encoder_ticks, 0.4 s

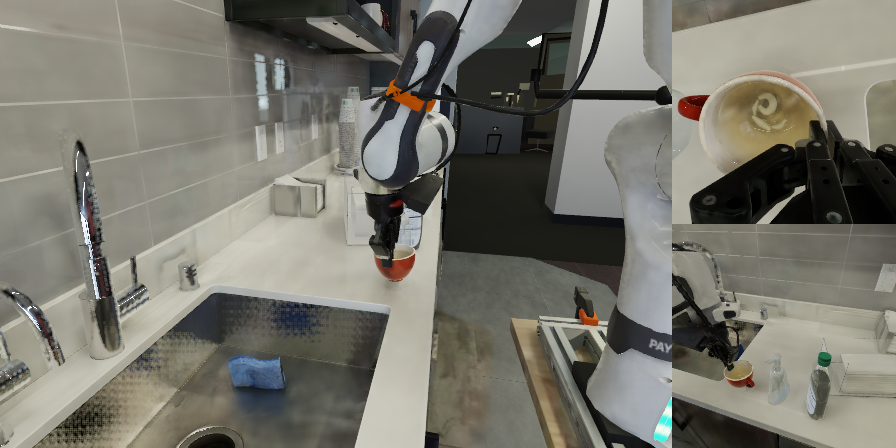R joints 14 12 -46 -145 -2 157 -18, 376 -279 82, -6 -17 -98, 20 96 -18, 6. Camera 287 548 427, 23 -93 -30, -97 -24 0
2208,2181,1525,394,2026,3831,1848,6

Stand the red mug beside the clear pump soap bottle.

2148,2226,1588,393,2094,3894,1780,0
